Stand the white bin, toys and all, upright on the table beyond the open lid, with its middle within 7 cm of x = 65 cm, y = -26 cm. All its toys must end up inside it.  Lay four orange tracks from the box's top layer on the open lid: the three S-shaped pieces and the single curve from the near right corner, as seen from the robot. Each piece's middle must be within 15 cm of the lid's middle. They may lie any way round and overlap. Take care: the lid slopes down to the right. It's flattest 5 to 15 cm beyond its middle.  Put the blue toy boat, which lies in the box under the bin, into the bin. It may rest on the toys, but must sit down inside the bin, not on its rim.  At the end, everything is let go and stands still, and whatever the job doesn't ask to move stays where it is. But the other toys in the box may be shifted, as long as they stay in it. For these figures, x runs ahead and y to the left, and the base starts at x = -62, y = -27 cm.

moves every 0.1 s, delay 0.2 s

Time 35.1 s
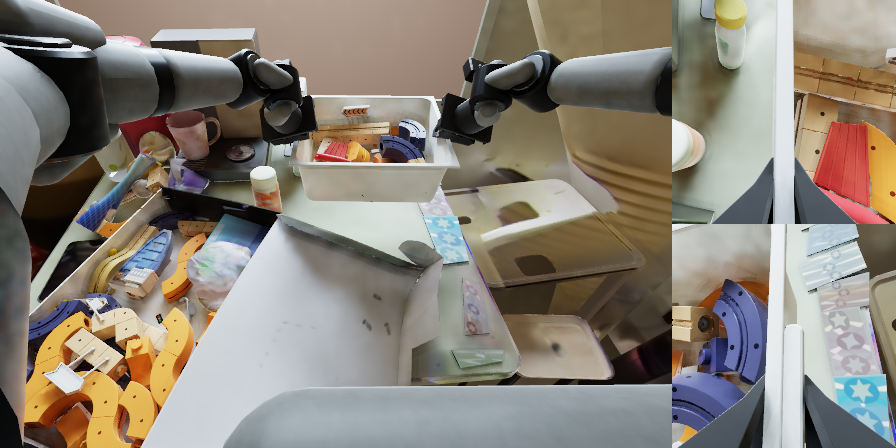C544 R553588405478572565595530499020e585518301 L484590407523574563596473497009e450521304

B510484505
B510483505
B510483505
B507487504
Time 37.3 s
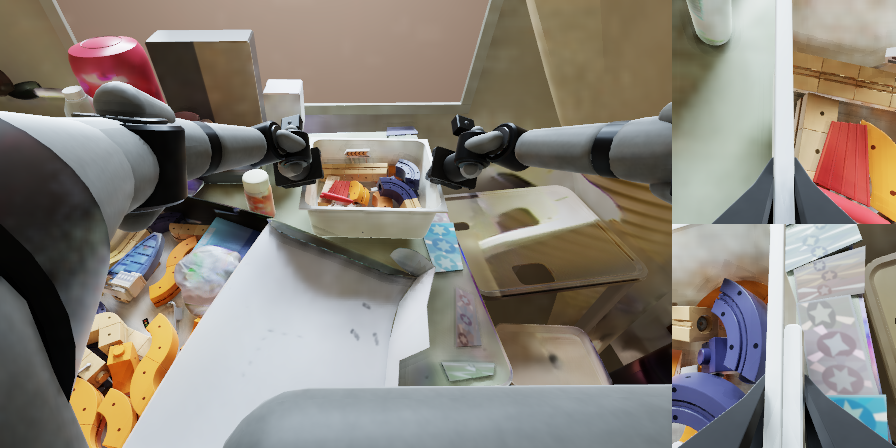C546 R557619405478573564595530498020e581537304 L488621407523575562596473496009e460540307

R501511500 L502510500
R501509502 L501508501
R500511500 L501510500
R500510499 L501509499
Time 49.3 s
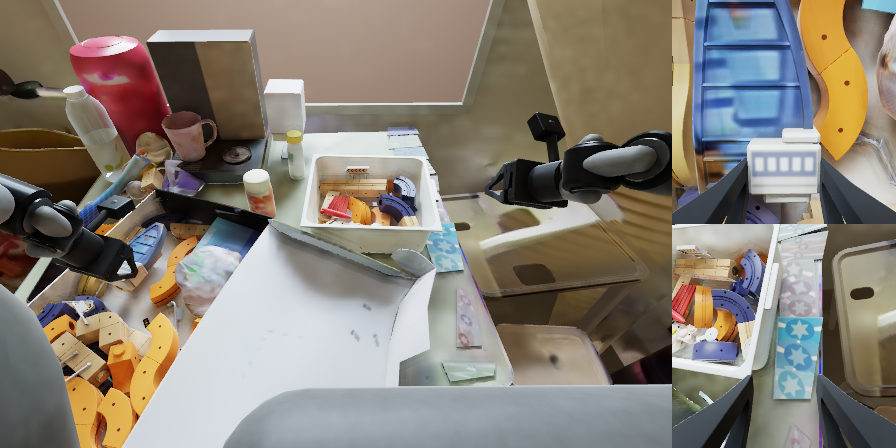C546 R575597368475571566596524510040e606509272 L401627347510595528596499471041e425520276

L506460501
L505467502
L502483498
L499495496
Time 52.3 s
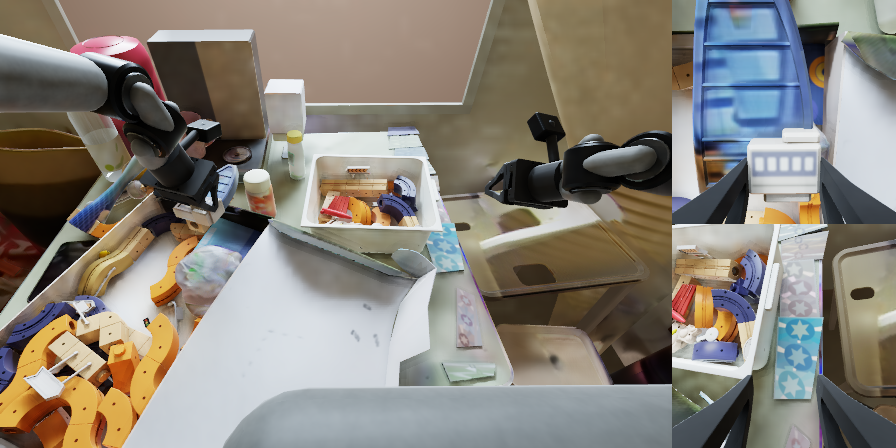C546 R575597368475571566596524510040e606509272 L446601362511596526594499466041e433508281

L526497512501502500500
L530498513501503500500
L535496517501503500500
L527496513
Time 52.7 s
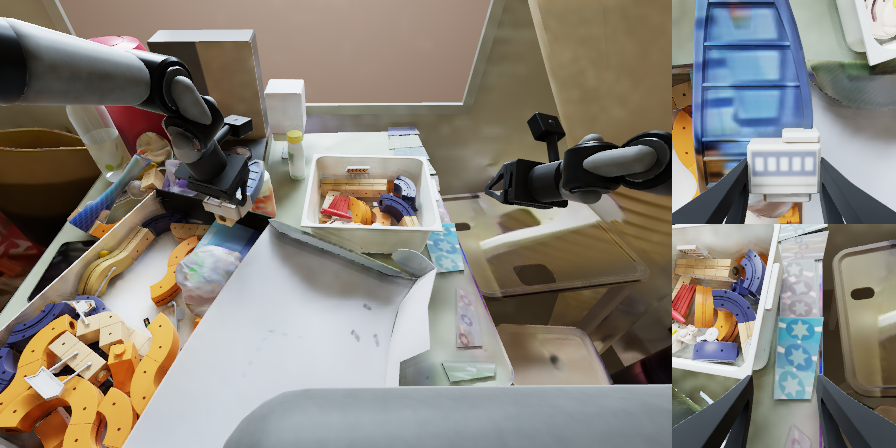C546 R575597368475571566596524510040e606509272 L458601366512596526593499462041e437510286

L525497513501502500500e509506512
L528498514501502501500
L534498517502503500500
L527498512501503500500
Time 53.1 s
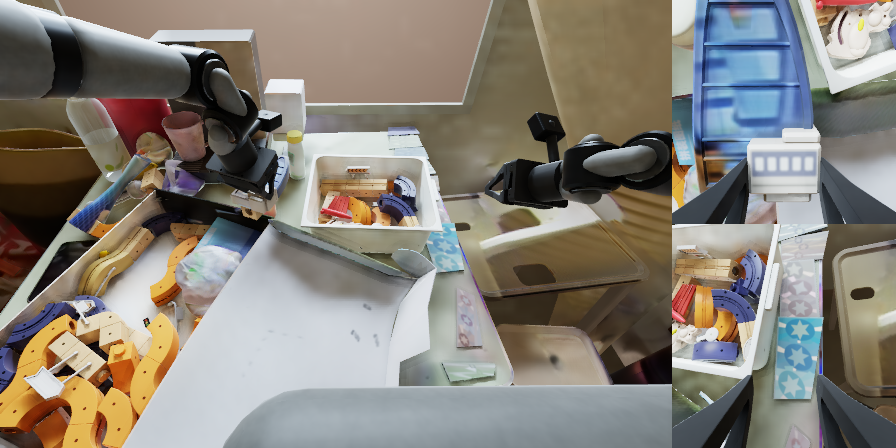C546 R575597368475571566596524510040e606509272 L469601371513596526591498459041e442512291

L525497512501502500500
L527496515501502500500
L535496516502503500500
L529497511
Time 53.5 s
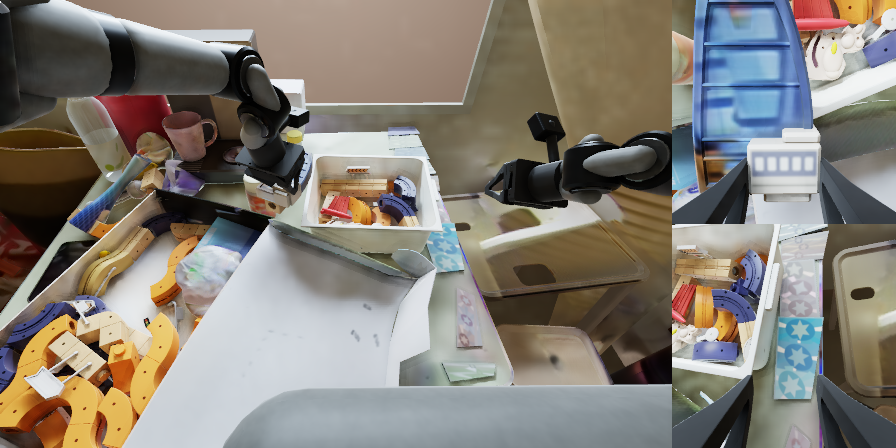C546 R575597368475571566596524510040e606509272 L480601375515596526589498455041e448514296

L527499511501502500500
L527498515501502500500
L534498517501503500500
L530498510501503500500
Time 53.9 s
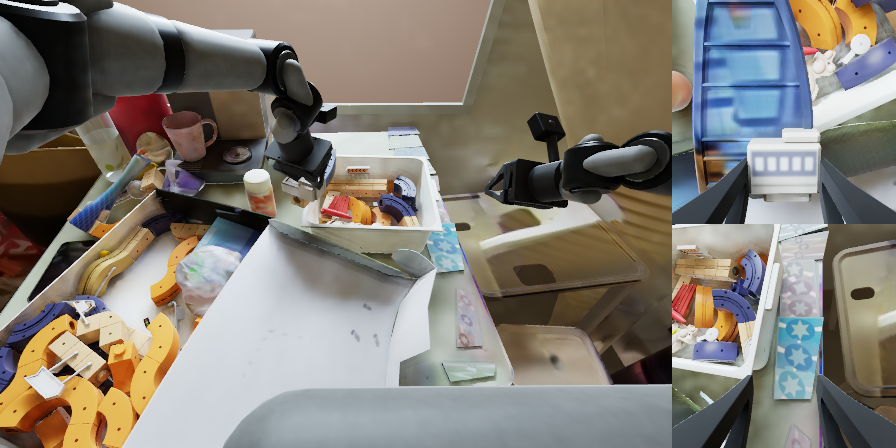C546 R575597368475571566596524510040e606509272 L490601378516595526588498452041e454516301

L523511507
L517523508501501500500
L516529510501501500500
L515516506
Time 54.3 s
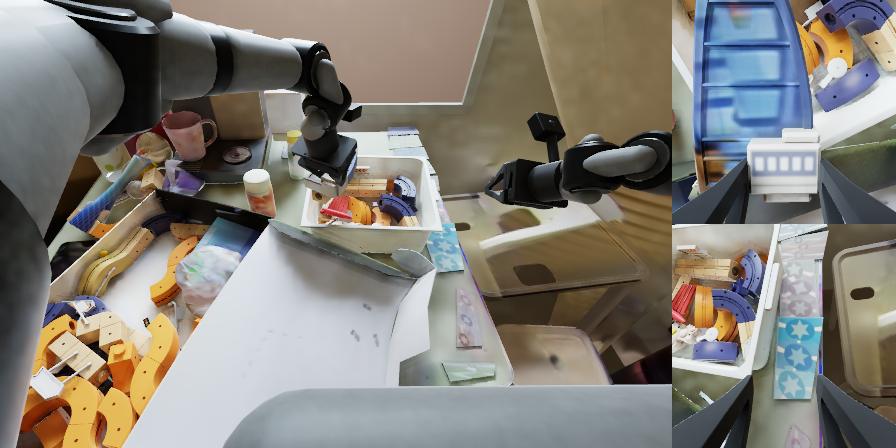C546 R575597368475571566596524510040e606509272 L501606382516595525586499449041e463521305

L510513504
L502514505
L499518504
L500517502e507507502
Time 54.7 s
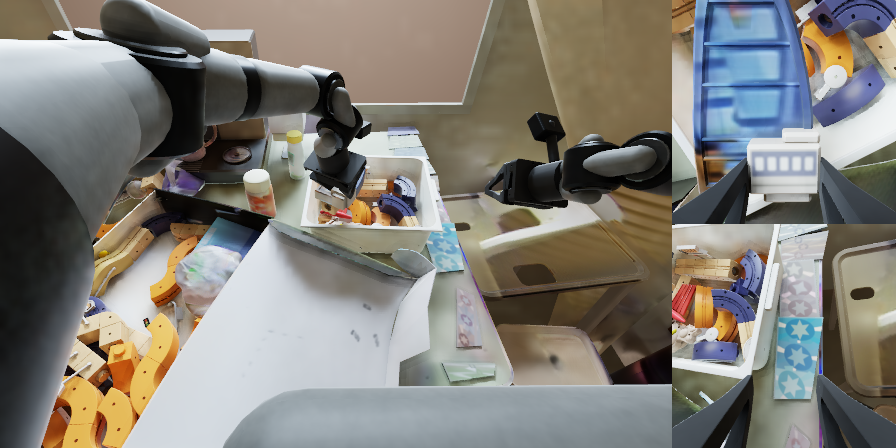C546 R575597368475571566596524510040e606509272 L505613383517595526585499447041e467526307

L502510502
L502507502
L502505503
L501506503
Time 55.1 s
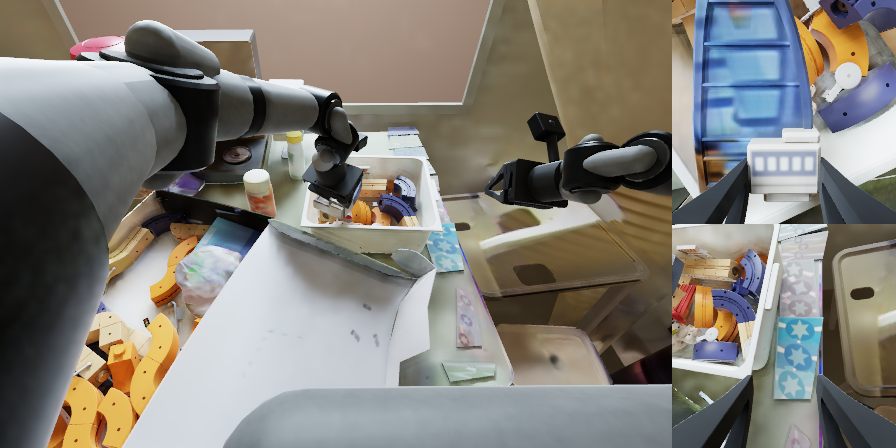C546 R575597368475571566596524510040e606509272 L504619384517595526585499448041e468529308

L501507502
L500506503
L500504503
L500504503
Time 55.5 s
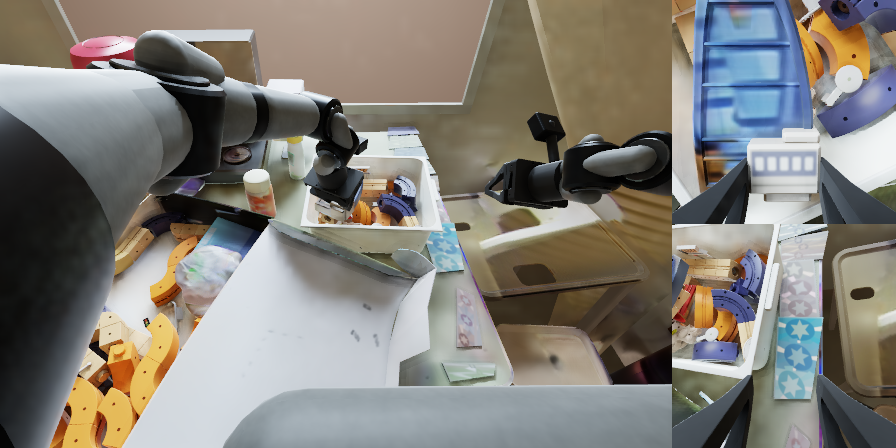C546 R575597368475571566596524510040e606509272 L505622384518595525585498448041e468531308

L500501503501500500515
L500500502501500500515
L500499503501500500511
L499499502
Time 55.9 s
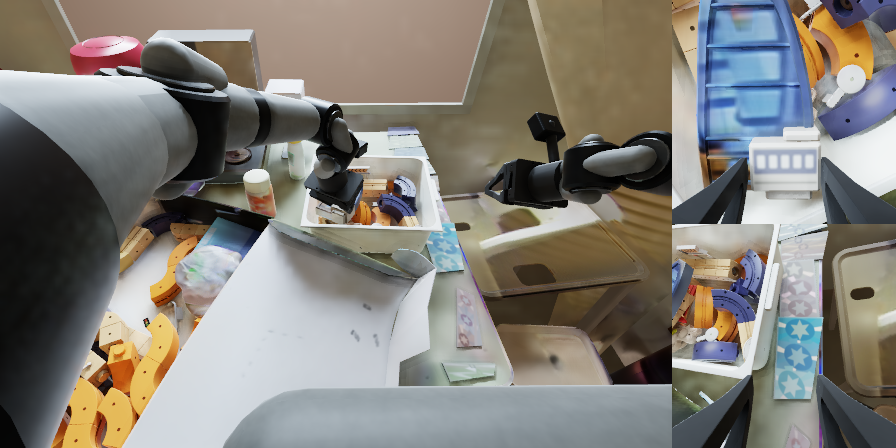C546 R575597368475571566596524510040e606509272 L505623384518595525585498448054e469532308

L500499502
L499499502
L499499502
hold
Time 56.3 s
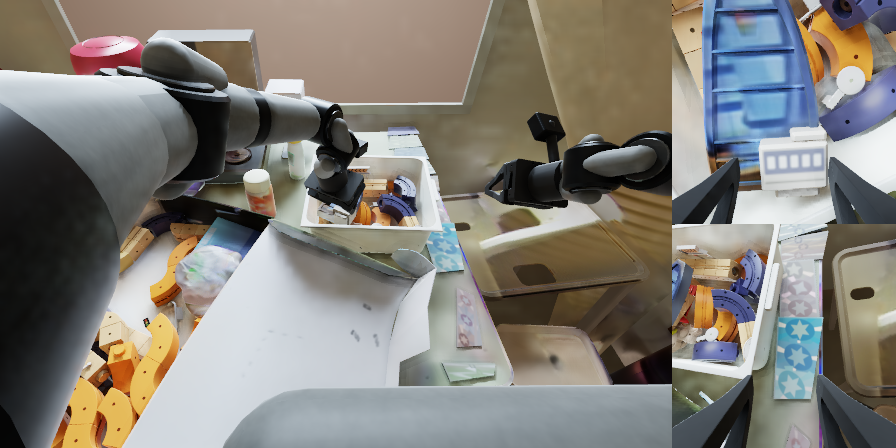C546 R575597368475571566596524510040e606509272 L505623384518595526585498448055e469532308

hold
hold
hold
L498486496
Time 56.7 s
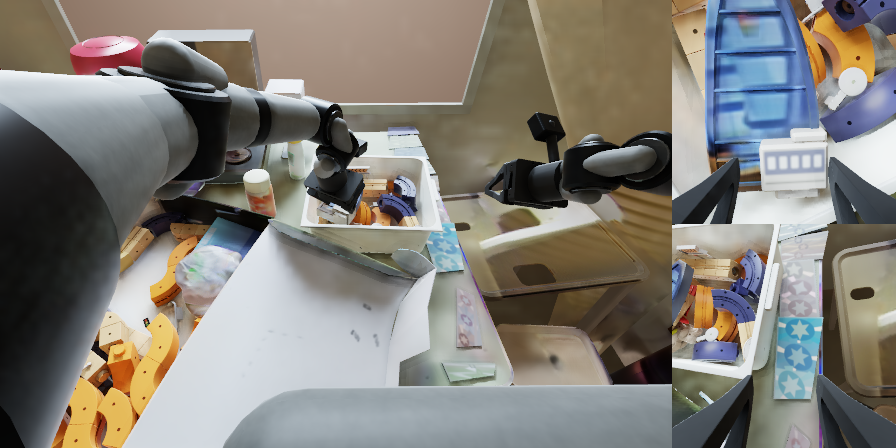C546 R575597368475571566596524510040e606509272 L505623384518595526585498448055e468530308

L495473493
L484467484499498501500
L472468478498496502500
L466484472497496502500
L466495474497496502500
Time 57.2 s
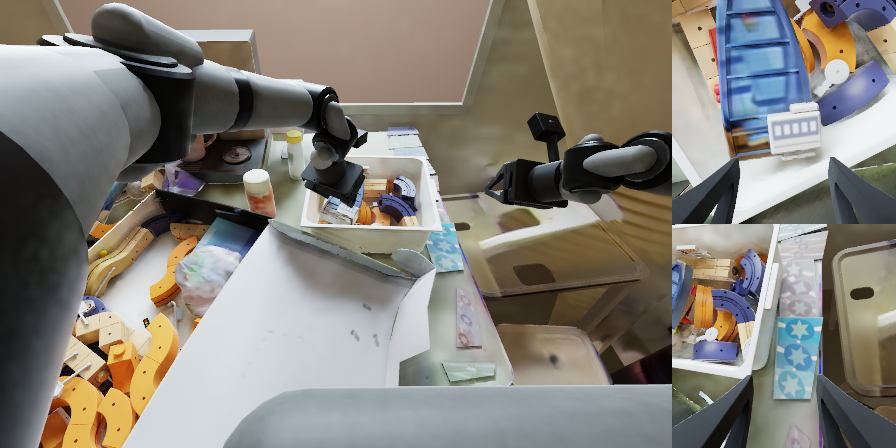C546 R575597368475571566596524510040e606509272 L502613378518595525586497449055e461525305

L469501474497496502500
L481499485498497502500
L482497485499497501496e494484491
L479498479498496501500e493481487
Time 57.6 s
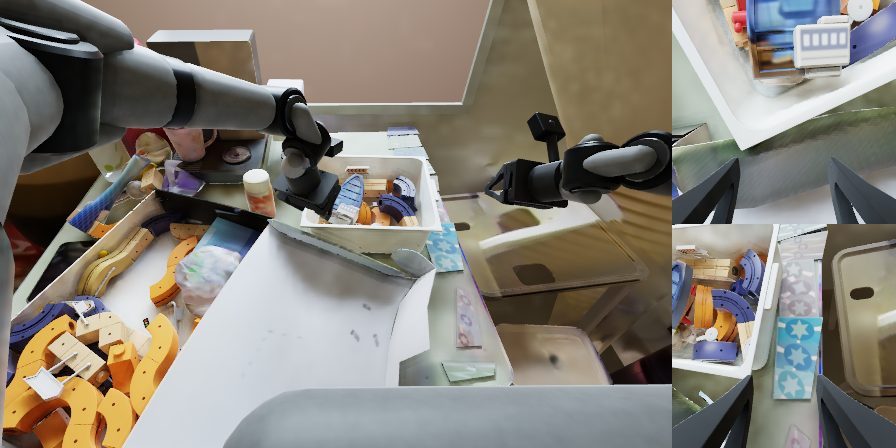C546 R575597368475571566596524510040e606509272 L490614368515597521588497453055e451519300

L474498474497496502500
L484496486499497500500
L483497484498498501500
L478499478497497501500e492486487
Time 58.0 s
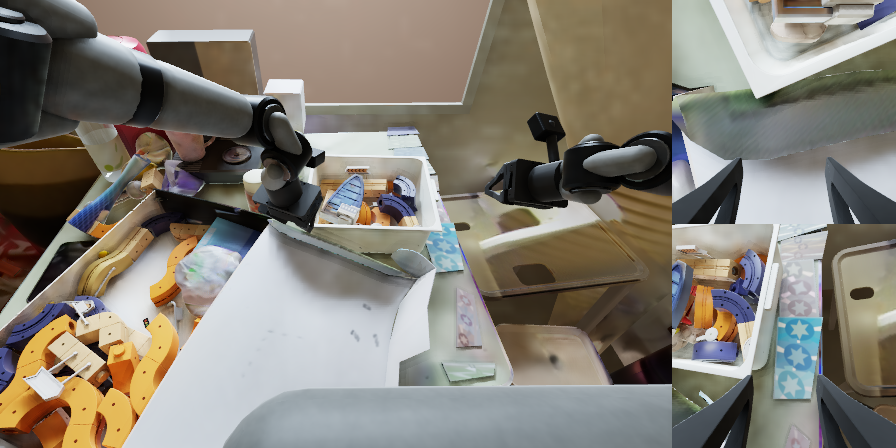C546 R575597368475571566596524510040e606509272 L482614360512597519590497456052e448514295

L472501472496496502500e490484484
L483497484498497500500
L487496485499497499500
L482498479498497500500
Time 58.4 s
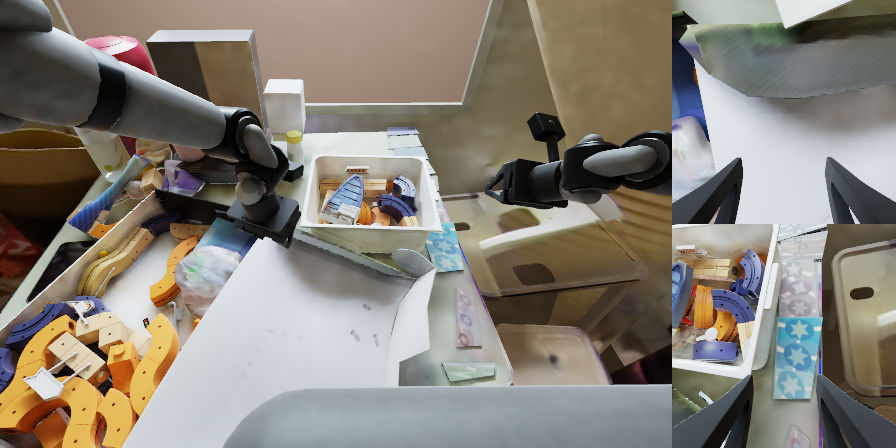C546 R575597368475571566596524510040e606509272 L472615352508599515592498460052e444511291

L474501471496496501500
L481499483498497501500e497489489
L484498484498497501494e497489490
L484498481498497500494
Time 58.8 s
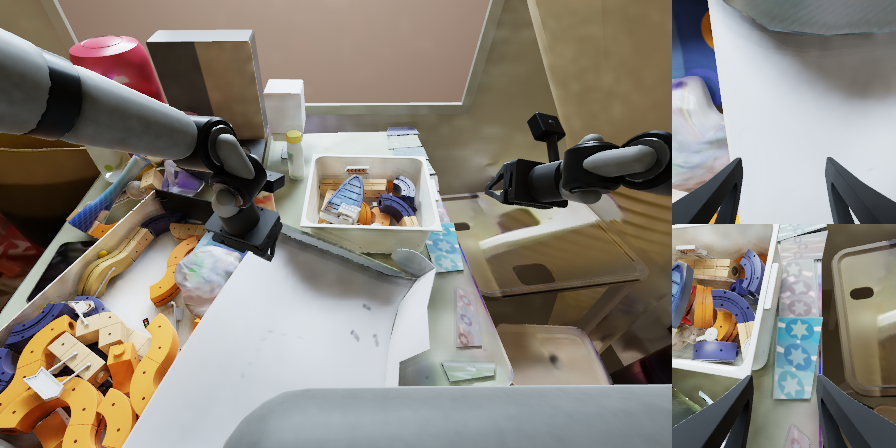C546 R575597368475571566596524510040e606509272 L465616344507599512593498463052e440509286

L478500474497496500500
L482501481498497501500
L484500483498498500500
L481500479498498500500
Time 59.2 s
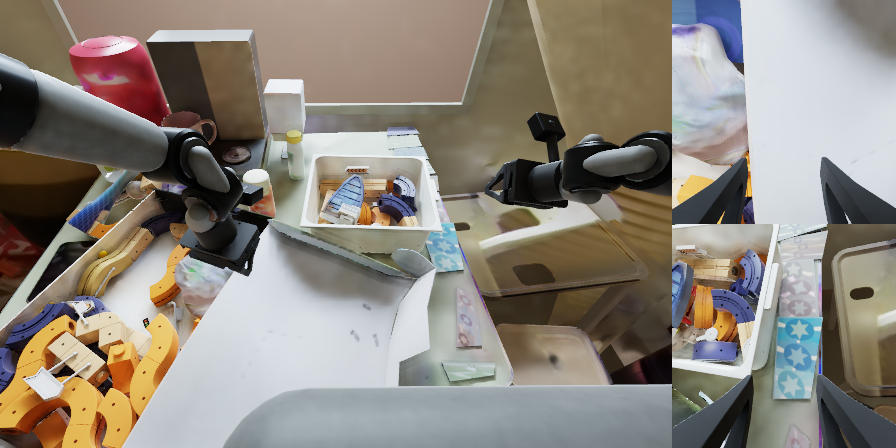C546 R575597368475571566596524510040e606509272 L457617336505599509595498468045e437506282

L474502473497497501500
L482501482
L487500484499498500500e487501485
L483502479e484502480
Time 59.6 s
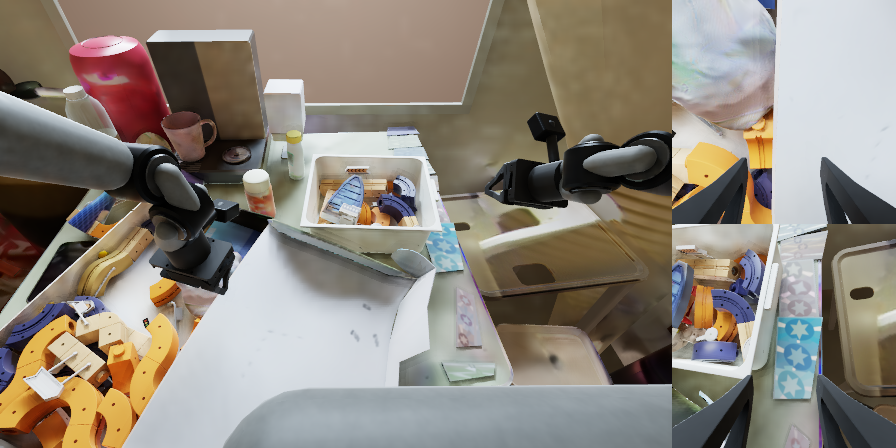C546 R575597368475571566596524510040e606509272 L448619327503600506596499471045e433505275

L474504472498497501500
L483501483498497500500
L486502481498498500500
L484502481498499500500
